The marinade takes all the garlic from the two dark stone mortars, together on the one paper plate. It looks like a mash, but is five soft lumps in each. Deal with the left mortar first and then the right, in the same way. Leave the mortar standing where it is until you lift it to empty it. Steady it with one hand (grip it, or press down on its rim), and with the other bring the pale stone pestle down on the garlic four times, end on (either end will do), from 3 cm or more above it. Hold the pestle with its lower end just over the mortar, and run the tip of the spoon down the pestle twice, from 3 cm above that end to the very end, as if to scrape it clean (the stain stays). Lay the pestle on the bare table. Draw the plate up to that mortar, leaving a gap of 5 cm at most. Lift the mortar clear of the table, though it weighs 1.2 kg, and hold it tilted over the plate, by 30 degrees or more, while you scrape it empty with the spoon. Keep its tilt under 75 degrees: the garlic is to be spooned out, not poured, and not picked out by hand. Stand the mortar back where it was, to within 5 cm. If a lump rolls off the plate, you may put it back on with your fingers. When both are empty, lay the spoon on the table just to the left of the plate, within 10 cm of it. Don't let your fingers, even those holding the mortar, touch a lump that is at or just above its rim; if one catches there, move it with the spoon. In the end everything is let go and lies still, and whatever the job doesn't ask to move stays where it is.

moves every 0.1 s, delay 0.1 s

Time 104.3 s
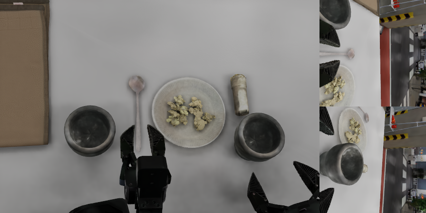C568 R586704300475536590596501526095e634613220 L516703314496543590600500505028e437671228

hold
hold
hold
hold
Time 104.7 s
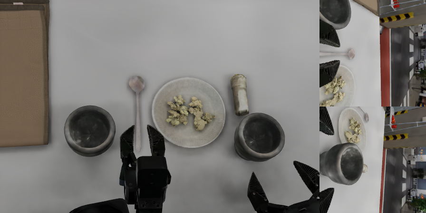C568 R586704300475536590596501526095e634613220 L516703314496543590600501505028e437671227

hold
hold
hold
hold
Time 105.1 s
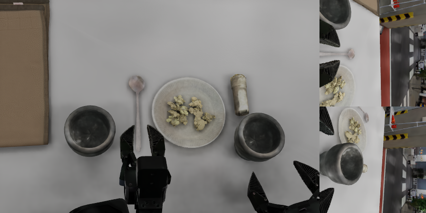C568 R586704300475536590596501526095e634613220 L516703314496543590600501505028e437671227

hold
hold
hold
hold
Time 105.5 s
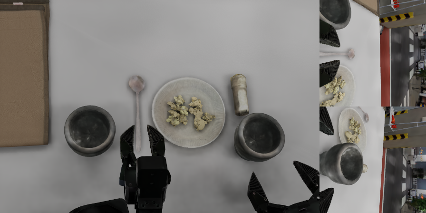C568 R586704300475536590596501526095e634613220 L516703314496543590600501505028e437671227

done
